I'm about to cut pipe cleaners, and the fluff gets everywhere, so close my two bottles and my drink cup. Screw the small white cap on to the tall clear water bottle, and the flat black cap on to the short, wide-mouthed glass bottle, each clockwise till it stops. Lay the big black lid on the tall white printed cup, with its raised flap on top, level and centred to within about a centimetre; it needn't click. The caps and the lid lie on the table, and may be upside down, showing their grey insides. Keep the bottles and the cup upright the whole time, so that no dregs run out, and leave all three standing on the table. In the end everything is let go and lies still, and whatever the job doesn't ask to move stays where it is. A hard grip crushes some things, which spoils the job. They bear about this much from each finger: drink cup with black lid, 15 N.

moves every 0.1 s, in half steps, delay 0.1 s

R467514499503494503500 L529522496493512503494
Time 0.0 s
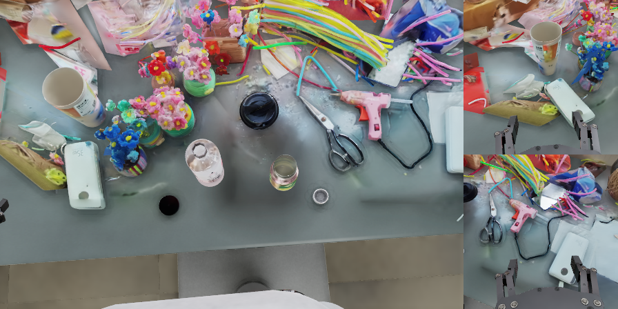C577 R597675290465560572589499545072e585636170 L380674278524557579594505468073e414648165

R434530498508486508500 L557542495488524507494
R400546495510480513500 L588566497481540511500e448450481
R384554493513476514500 L601580498478548514500e421438493
R376558495513476514500 L612586487474556516500
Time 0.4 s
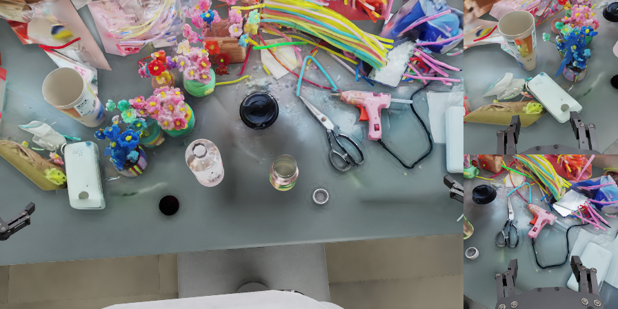C577 R583681289454553571584500554072e581638170 L392683278534566567586507449067e408644164

R376558495513476514500 L614584481475560513500
R374556496513474516500 L616574476480560513500
R376556495513476516500 L613568469481558512500e413456555
R376556495513476514500 L620562474485556511500e414462572
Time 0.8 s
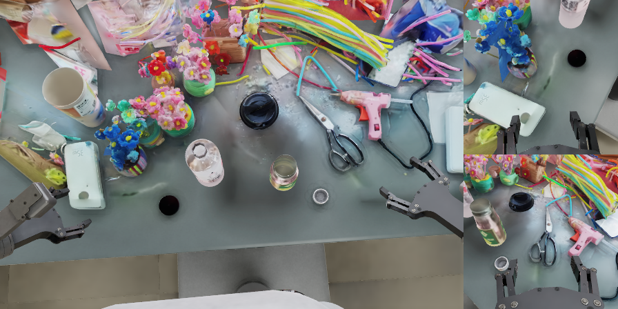C577 R558693288437542566572502569072e577643171 L414699274548579539558504419067e392636170

R374556496513476514500e488538533 L620564476488554512500
R375556497513474516500 L617562504491546510500
R376556495513474516500 L611562526493542509500
R403542498509480511500 L581548537497530508500
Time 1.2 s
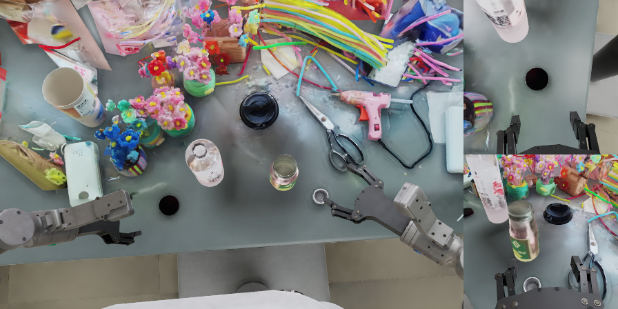C577 R533705286423529556559500581072e573650178 L437712272551585514527500404067e380635188

R428530500506486508500 L560532537500520504500
R464514502504494505500 L530514524501508502500
R486504502 L511504510e499502518
Le494494507
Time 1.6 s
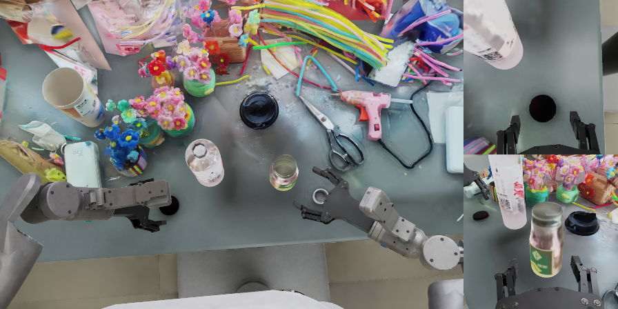C577 R521710286417523551552500585072e571656183 L447718278549587508515500401067e381643202

hold
hold
hold
R479506516 L507528501500512500500
R457512532 L516556502500524500500
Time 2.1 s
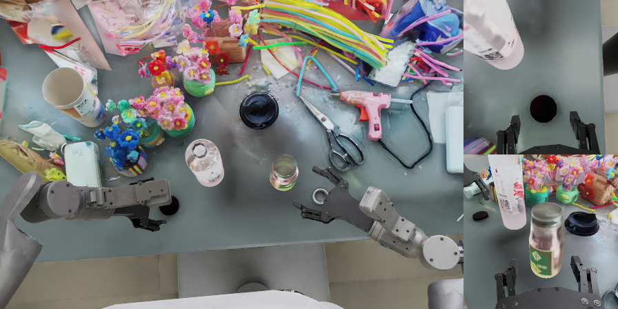C577 R521710286417523551552500585072e570656184 L447719278549587507513500401067e381643203

R449510539 L518548501499516498500
R451510538 L512528503
R466508528 L506512504e497496512
R477504518 L503504501e490490513
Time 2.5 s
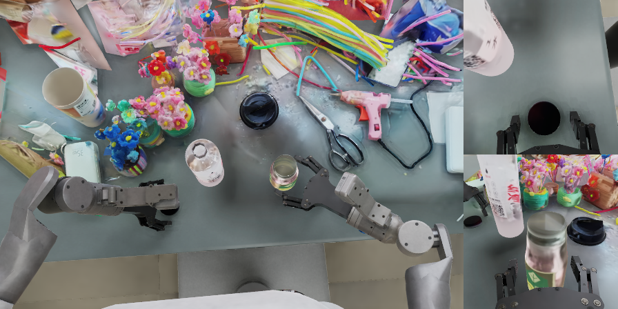C577 R512712293417523551552500585072e566660189 L450727278550586502505500400067e383647207

R492502508500500500460 L497500499500500500460
R497500503500500500460 L500500500500500500460
R500500500500500500460 L500500500500500500460
R500500500500500500460 L500500500500500500460
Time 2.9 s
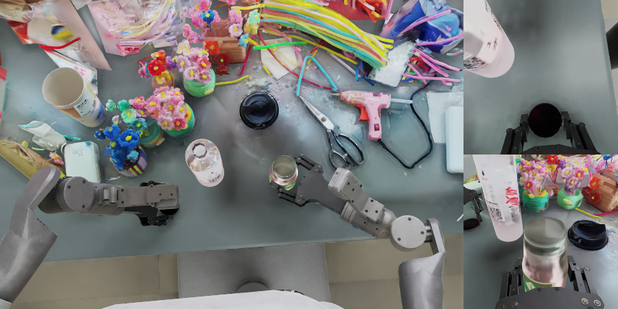C577 R510713295417522551552500585057e565661191 L450727278550586502505500400044e382646208

R500500500500500500460 L500500500500500500460
R500500500500500500460 L500500500500500500460
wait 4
L500478500
L500456500
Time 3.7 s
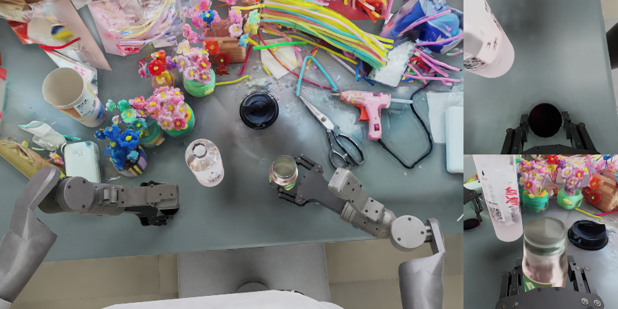C577 R510713295417522551552500585057e565661191 L450726278550586502505500400044e382645208

L508416499498500501490
L518390497494500501490
L526370500496502500490
L526366500496502500490e470456541
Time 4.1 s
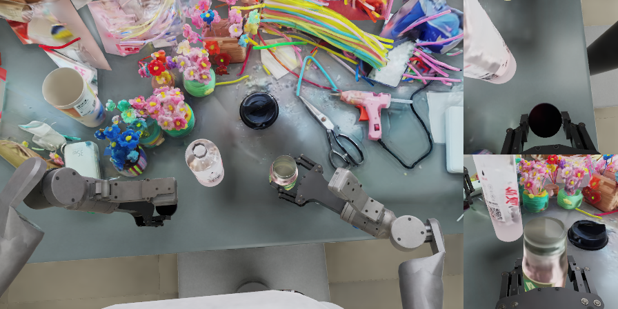C577 R510713295417522551552500585057e565661191 L452710276550587498506495400044e378641210

L532364499494500501490e474458557
L533368501493500503490
L548374501494498501490
L555382502494496501490
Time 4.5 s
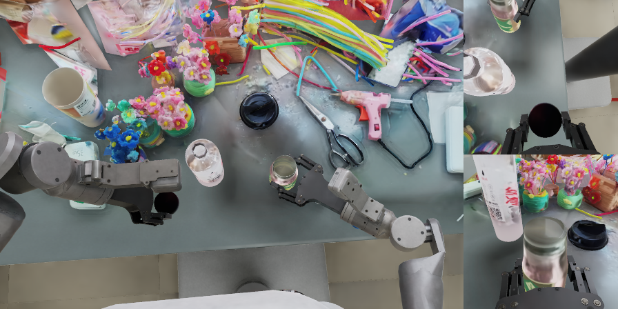C577 R510713295417522551552500585057e565661191 L458683275549587493508487401044e375634221

L549414503494498502490e501458589
L538442508497500503490e508468573
L537464506497498503490
L541472504496496502490
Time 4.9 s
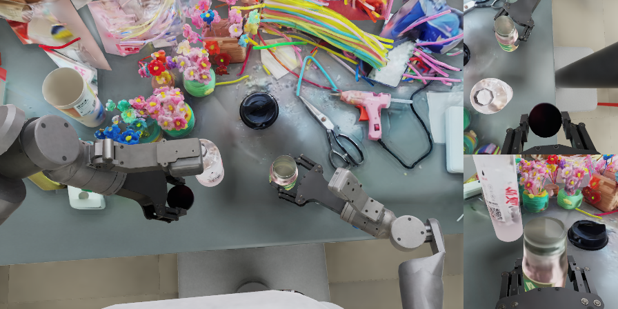C577 R510713295417522551552500585057e565661191 L468668275549587489510482402044e375627236

L537486510499490507490
L544492511499488507490e510396570
L553508512499486509490e526430571
L558520514501484508490e539468570
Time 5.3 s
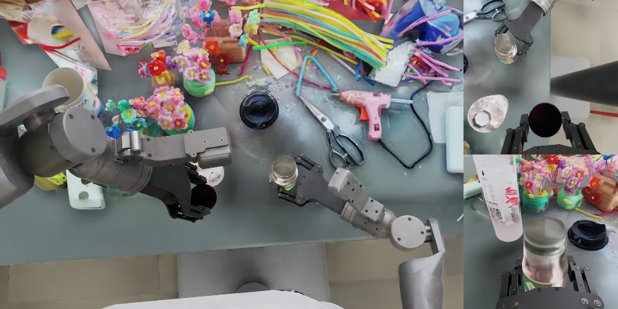C577 R510713295417522551552500585057e565661191 L477665275549587489517478404044e376611248

L559532510503484507490
L555536507504484505490
L556542504505480502490
L559548510510474502490e544500546
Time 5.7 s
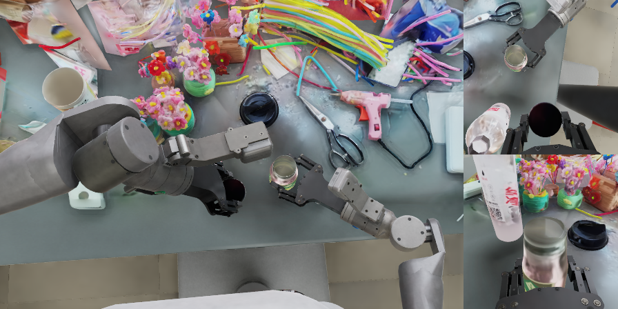C577 R510713295417522551552500585057e565661191 L488671278546589499532482407044e384611259

L558566512517466504490e551510548
L553578521526460504490
L537574510520468500490
L523564503513476499490
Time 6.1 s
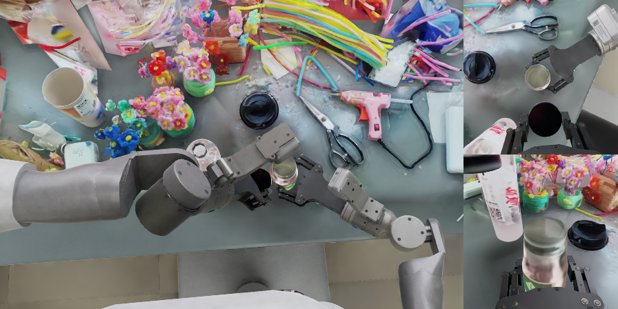C577 R510713295417522551552500585057e565661191 L499684284541588524556496417044e393616267

L510536502506486499490
L508512492
L506498498
L506498498
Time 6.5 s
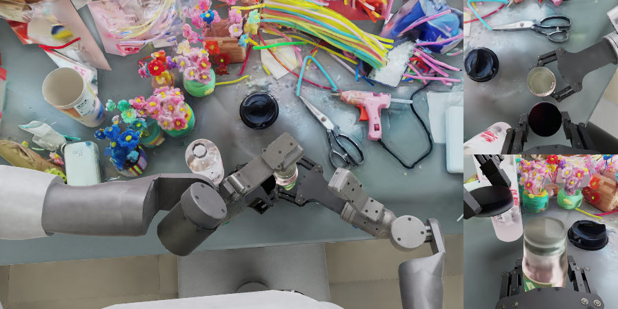C577 R510713295417522551552500585057e565661191 L500691285539587531563500422044e398623268

L504498498
L504498498
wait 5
L522506521500482500490
L544512542500462500490
L551518543500460500490
L547522538500464500490
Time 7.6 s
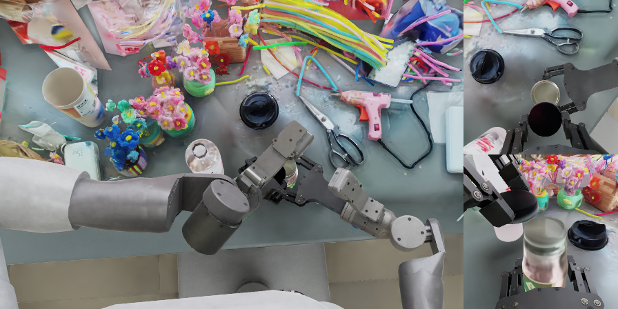C577 R510713295417522551552500585057e565661191 L506692290533586538575500434044e405626271

L525524522498480501490
L509524505e516488513
L496524502e504478514
L497526499
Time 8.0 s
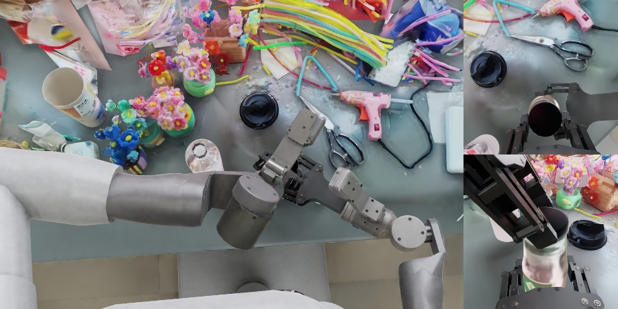C577 R510713295417522551553500585057e565661191 L511696294529586541583499444044e414629274

L497514499
L497510499
L497508499
L497508499
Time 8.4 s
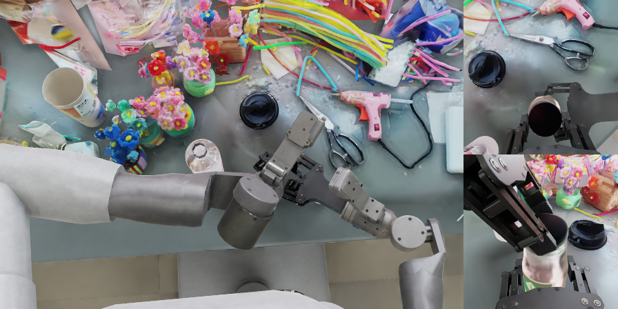C577 R510713295417522551553500585057e565661191 L511697294529586542582500443044e414628275

L497508499
L497508499
L497508499
L497508499
L497508499
L497508499
L497508499
L497508499
L497508499
L497508499498510501508
L499506498498520501500
L497506499498536501500
R497502497 L497506499498548501500
R497502497 L495504498499556503500
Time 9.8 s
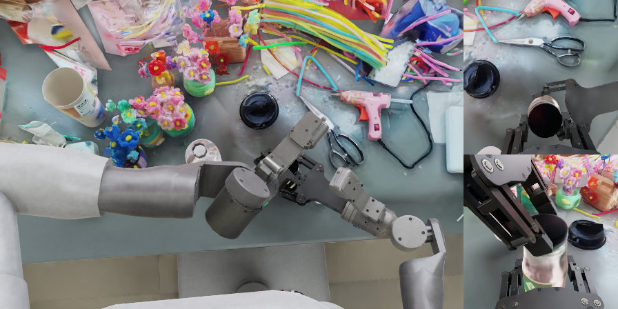C577 R511713295417522551553500585057e565661191 L512697294537586535569500428045e411624275

R497502497 L494504496499560503500
L495504498498562501500
L493504499498562501500
L491504499499562503500e502456510
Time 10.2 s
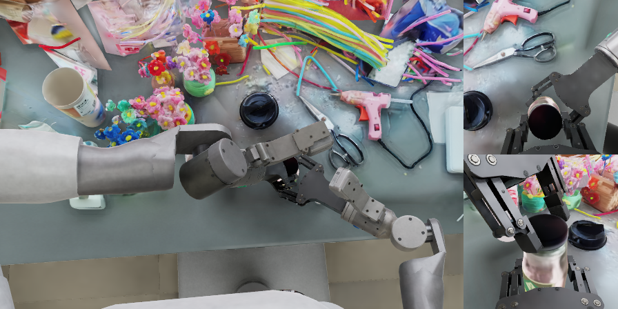C577 R510713295417522551552499585057e565661191 L512697294549586516531500405044e406614276

L493502499499562503500e514458513
L496502500499562503500
L496502502501562502500
L497502503501564502500
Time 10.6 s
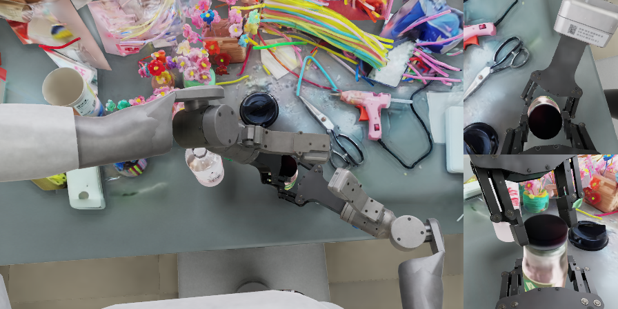C577 R510713295417522551552499585057e565661191 L512697293550586492484500401044e410605279

L497502503501564502500
L497502503501562502500e550500515
L497502503501562502500e551512513
L500502504500554500500
